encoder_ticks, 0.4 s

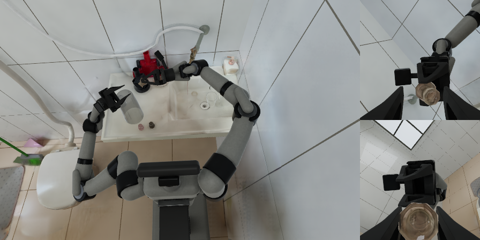R joints -89 33 -70 -80 119 42 -58, 418 114 353, -25 97 3, 60 18 -78, 34. L joints 18 58 38 -137 66 -29 -53, 362 188 360, 22 -88 43, -60 -46 -65, 39. Camera -142 -41 1028, 47 1 -88, -3 -100 -2
1038,2421,1256,1143,3401,2522,1390,34,2248,2706,2485,493,2801,1719,1440,39

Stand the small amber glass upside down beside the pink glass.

1114,2420,1331,1109,3466,2516,1277,0,2139,2688,2338,505,2682,1608,1561,40
